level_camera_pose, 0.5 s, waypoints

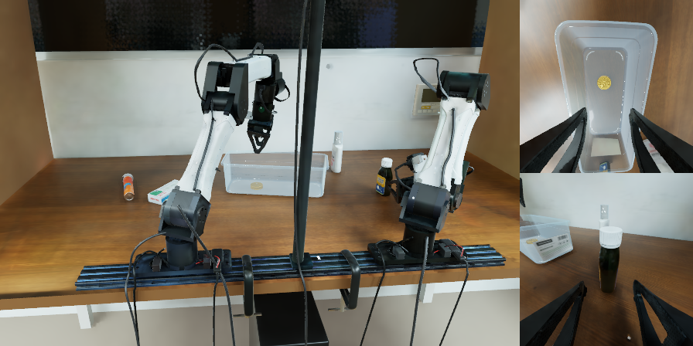R 394 458 1049, -41 19 89, 91 -2 42, 61. L -7 370 1138, -11 99 10, 12 -9 99, 52. Camera 511, 0 37 93, 100 0 0
R598615512459519589591498542061 L498592534489599510512491599052

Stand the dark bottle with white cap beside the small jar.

R595618521464525590593501537062 L498593534489599510512491599052
